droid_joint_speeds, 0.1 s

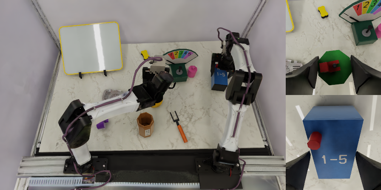R joints -11 140 129 -69 1 0, 476 -391 59, 19 -3 -98, -17 -98 0, 86. L joints -57 101 79 -8 -50 -24, 360 -24 216, 94 -4 -34, -4 -100 0, 59. Camera -165 11 963, 50 3 -87, 0 -100 -3

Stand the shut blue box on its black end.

[0.00, 0.07, -0.18, 0.16, 0.00, -0.01, 0.00, 0.00, 0.02, 0.03, 0.00, 0.00, 0.01, 0.79]
